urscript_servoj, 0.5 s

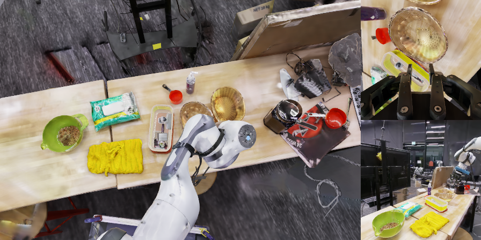R joints -27 -2 -5 -121 29 120 6, 512 -220 220, 26 30 -92, -76 -52 -39, 30. Camera 244 -139 1216, 29 3 -96, 9 -100 0
servoj([-0.4635, -0.0343, -0.0952, -2.1067, 0.5073, 2.1020, 0.0996])
rq_move(168)

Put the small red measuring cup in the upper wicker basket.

servoj([-0.3339, 0.0283, 0.1506, -2.0966, 0.2407, 2.3211, 1.2758])
rq_move(141)
